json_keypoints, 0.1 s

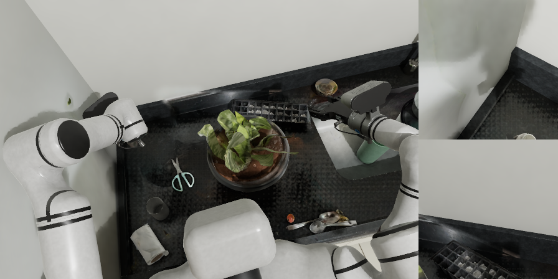R 431 -326 246, 79 21 -57, 27 -96 2, 62. L 512 269 181, 45 31 -84, 57 -82 1, 25. Camera 1 1 960, 49 1 -87, -18 -98 -11
{"right": {"points": [336.1, -351.5, 314.9, 420.4, -287.0, 245.5, 442.3, -366.0, 247.1]}, "left": {"points": [457.9, 231.4, 281.8, 524.9, 250.1, 181.4, 499.0, 287.0, 181.1]}}

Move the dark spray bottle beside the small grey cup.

{"left": {"points": [425.6, 230.4, 284.5, 483.3, 262.6, 183.9, 471.2, 278.4, 184.0]}}
